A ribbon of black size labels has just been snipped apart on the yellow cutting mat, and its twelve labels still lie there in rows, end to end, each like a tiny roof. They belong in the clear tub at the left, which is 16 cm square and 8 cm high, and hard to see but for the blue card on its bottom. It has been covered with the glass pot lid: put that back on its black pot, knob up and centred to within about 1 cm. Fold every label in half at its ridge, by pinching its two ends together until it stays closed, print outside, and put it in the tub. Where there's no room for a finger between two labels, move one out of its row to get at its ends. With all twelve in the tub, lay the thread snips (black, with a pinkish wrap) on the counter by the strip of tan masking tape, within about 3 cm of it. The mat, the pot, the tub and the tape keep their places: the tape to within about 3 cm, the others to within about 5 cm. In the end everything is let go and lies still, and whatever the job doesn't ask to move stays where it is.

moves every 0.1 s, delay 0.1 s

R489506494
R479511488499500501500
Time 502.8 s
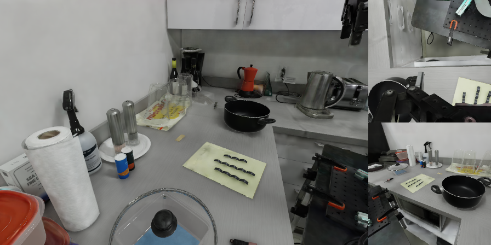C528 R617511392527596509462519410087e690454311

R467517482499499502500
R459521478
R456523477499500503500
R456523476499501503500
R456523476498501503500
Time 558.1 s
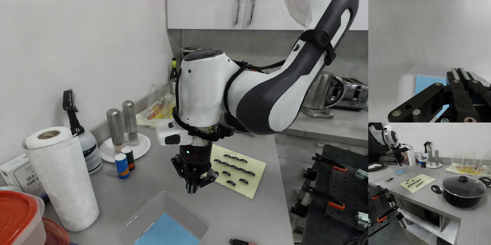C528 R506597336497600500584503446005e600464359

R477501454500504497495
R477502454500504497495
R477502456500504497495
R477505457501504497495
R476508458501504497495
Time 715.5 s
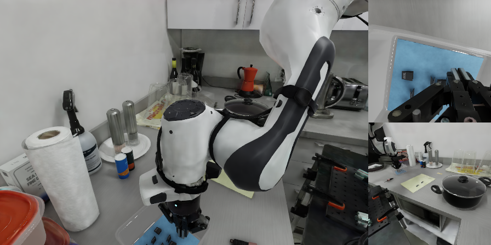C528 R502616322500600500590500456005e587477352

R502497500
R502497500
R502497500
R502497500
R502497500
R502495500500499500514
R503494500500499499512
R503481500500500499511
R504468500
R508457506
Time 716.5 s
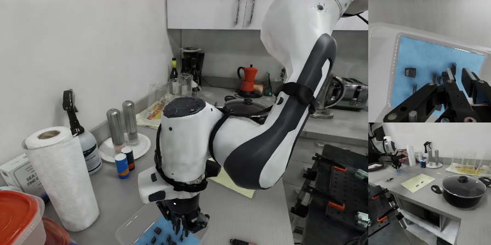C528 R500612322498600501590502456017e590474353

R513450511
R522456522
R529465532499499497500
R535479539498498497531
R537491543498498497531
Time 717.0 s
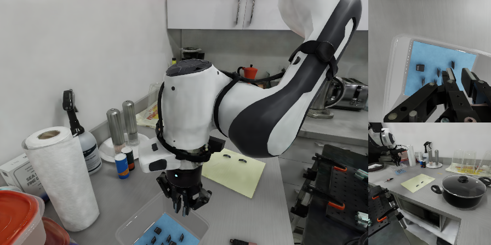C528 R503598330498600503589503455019e596466354

R537497542497498497528
R535501540497498498520
R533502538496498499511
R531502537496499500500
R530502538496499500500
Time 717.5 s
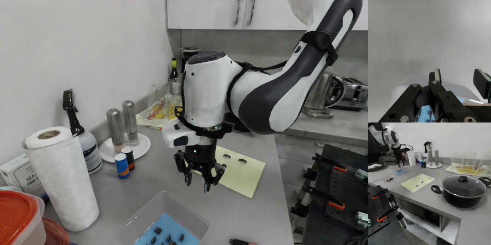C528 R514599349500600503589501455048e604460360

R529502538497499500500
R529502538497498500500
R528503539497498500500
R528504539497498500500
R528504540
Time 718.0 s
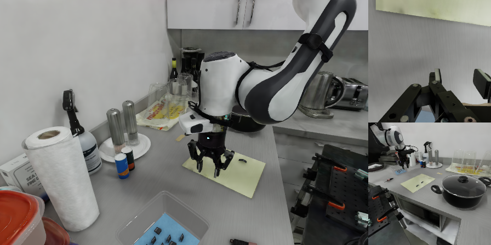C528 R524601364501600502590500455048e610458364

R528504540
R527504540
R527504539
R526504539
R526505539
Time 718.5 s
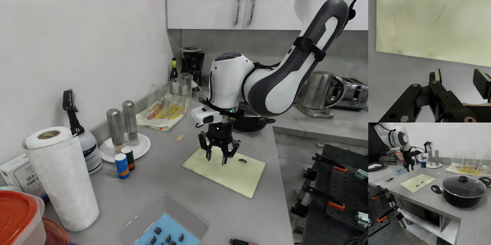C528 R532603379501600502590500456048e614457369

R526505539
R525505540
R525506540
R525506539
R524510538
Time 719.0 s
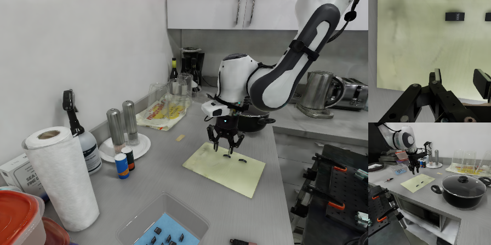C528 R542606397501600502590500455048e618457374

R523513537498498501500
R519522530498498501500
R513528523498498502500
R508532515497498502500
R504527508497498501500
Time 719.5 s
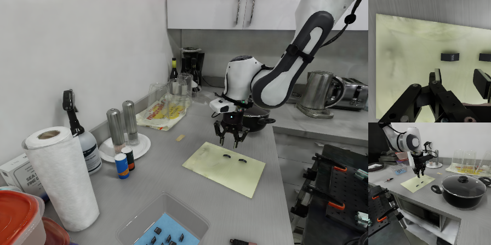C528 R549610407501600502589500455048e619459378

R500525505498497501500
R497523504498497501500
R495522504499497501500
R495521504
R494520504
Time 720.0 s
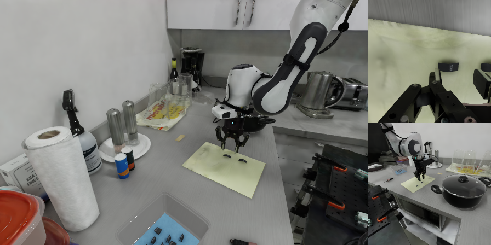C528 R550616408501600501590500456048e617463381

R494519503
R494519503
R494516502
R494513502
R495510502
